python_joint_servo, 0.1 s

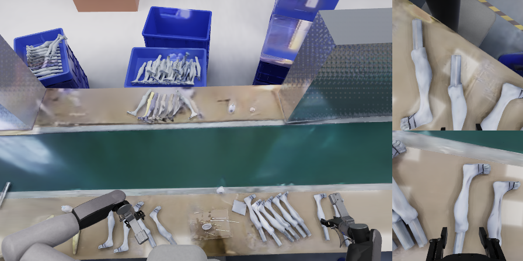R joints -61 63 57 -81 23 41 50, 248 -680 105, 34 -10 -93, 11 -98 15, 51. L joints 61 120 -30 -119 -1 -7 -55, 264 242 83, -12 -8 -99, -58 82 0, 50. Camera 78 -29 1309, 49 -2 -87, -3 -100 1
right.servo_j([-1.065, 1.092, 1.001, -1.411, 0.398, 0.707, 0.876])
right.gripper.move(0.051)
left.servo_j([1.066, 2.086, -0.521, -2.076, -0.024, -0.129, -0.956])
left.gripper.move(0.050)

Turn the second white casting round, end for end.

left.servo_j([1.076, 2.086, -0.534, -2.075, -0.014, -0.130, -0.960])
left.gripper.move(0.051)
